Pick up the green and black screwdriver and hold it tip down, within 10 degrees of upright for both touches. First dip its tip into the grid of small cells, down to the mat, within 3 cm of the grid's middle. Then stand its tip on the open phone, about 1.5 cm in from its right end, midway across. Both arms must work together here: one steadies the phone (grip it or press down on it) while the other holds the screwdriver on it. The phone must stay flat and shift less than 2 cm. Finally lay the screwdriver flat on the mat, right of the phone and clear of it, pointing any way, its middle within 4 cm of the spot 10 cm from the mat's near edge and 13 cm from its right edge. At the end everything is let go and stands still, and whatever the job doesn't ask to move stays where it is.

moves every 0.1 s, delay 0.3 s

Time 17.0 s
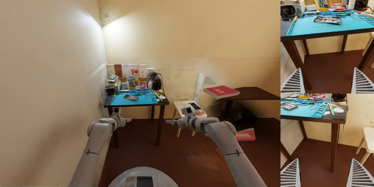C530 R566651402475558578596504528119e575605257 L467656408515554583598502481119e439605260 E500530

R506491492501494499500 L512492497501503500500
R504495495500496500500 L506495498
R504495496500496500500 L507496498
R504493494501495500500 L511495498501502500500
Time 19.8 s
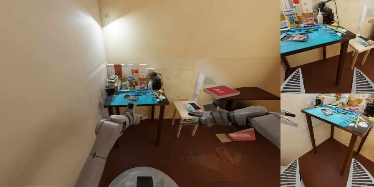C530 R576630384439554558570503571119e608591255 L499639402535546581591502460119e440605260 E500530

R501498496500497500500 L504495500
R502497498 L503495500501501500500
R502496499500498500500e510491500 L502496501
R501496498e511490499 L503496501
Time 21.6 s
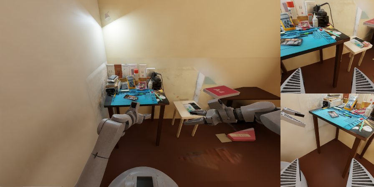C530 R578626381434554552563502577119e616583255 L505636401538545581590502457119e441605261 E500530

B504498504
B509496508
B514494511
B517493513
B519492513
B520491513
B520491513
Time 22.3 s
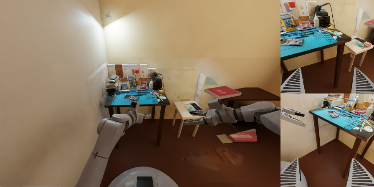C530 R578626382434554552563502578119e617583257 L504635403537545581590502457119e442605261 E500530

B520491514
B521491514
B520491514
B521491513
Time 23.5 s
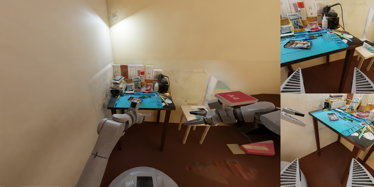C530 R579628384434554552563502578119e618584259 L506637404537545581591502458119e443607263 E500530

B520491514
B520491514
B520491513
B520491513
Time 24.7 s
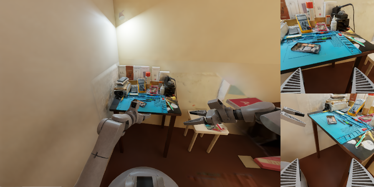C530 R580626383434554552563502577119e619582257 L507635404538545581590502457119e443604263 E500530

B520491514
B520491513
B520491513
B520491513
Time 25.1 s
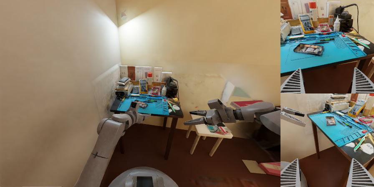C530 R574628382434554552563502577119e611584256 L500637403538545581590502457119e436606262 E500530

B520490513
B520490514
B520490514
B520491514
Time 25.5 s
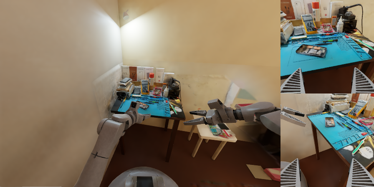C530 R583627383434554552563502577119e621583257 L510636404537545581590502457119e446606263 E500530

B520491513
B520491513
B520491513
B520491514
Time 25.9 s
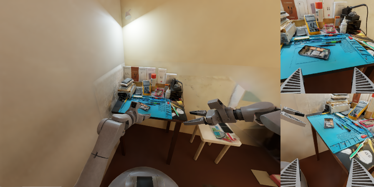C530 R580626383434554552563502578119e618583257 L506635403537545581590502457119e443605262 E500530

B520491514
B520491514
B520491513
B520491513
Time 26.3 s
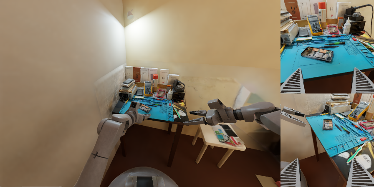C530 R580622382435554553564502577119e617578256 L506631403538545581590502456119e442601263 E500530

B520491513
B520490514
B520490514
B519490513
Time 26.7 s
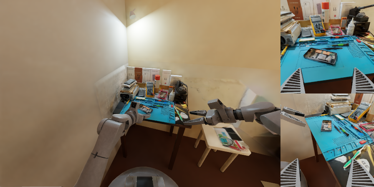C530 R577627383434554552563502578119e615584257 L503636403537545581590502457119e440606262 E500530

B519491513
B519491513
B520491514
B520491514
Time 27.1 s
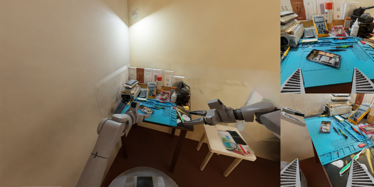C530 R582619383434554552563502578119e621575258 L508628404537545581590502457119e445598262 E500530

B520491514
B520491514
B520491513
B520491513
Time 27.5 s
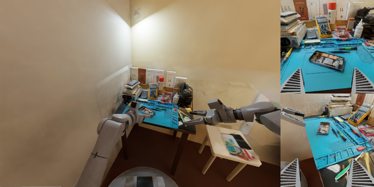C531 R578628382434554552563502578119e616584256 L504637402537545581590502457119e441607261 E500530

B520490513
B520490514
B520490514
B519491513
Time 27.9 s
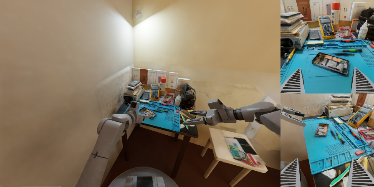C529 R580618387434554551562502578119e620574262 L506626407537545582591502458119e445596266 E500530

B519491513
B519491513
B519491514
B520491514
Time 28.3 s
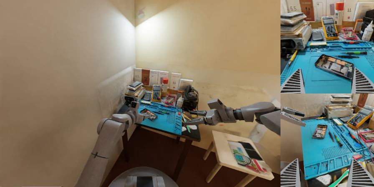C530 R579625381434554552563502578119e618581256 L505634402537545581590502457119e443603260 E500530

B520491514
B520491513
B520491513
B520492513
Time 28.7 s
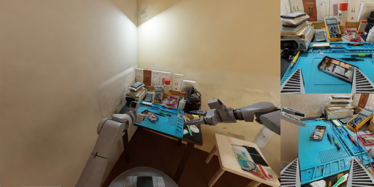C530 R580626382433554551562502579119e620582256 L506635401536545582591502459119e445605259 E500530

B520492514
B520492514
B520492514
B521493513
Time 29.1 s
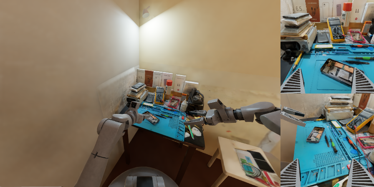C531 R583628385433554551562502578119e623585260 L509637405536545582591502458119e448607263 E500530

B521493513
B521493513
B516495510
B512496506
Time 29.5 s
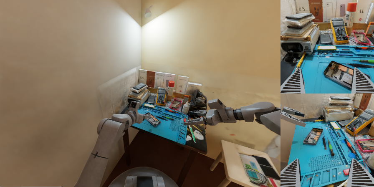C530 R580623384434554552564502577119e617579258 L507631405538545581590502456119e442601264 E500530

B507498503
hold
hold
hold
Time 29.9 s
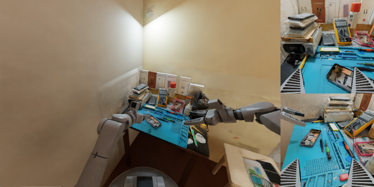C530 R580626383434554552563502578119e618583258 L506635404537545581590502457119e443605262 E500530

hold
R496503503500499500460
R492506507500498500460
R491505511501498500460
R491503512501499501460
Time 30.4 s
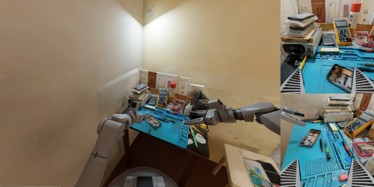C530 R579627383434555551562503578101e618583258 L506635404537545581590503457119e443605262 E500530

R491503511501499501460e500498510
R491504511501498500476e501497510
R493503512501498499493
R493502512
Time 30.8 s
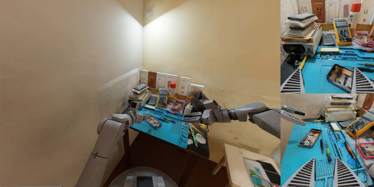C530 R574631386432554549561504580028e616584262 L506635404537545581590503457119e443605262 E500530

R491503511501499500500
R490505511501498500500
R490504512
R490503512501498501500
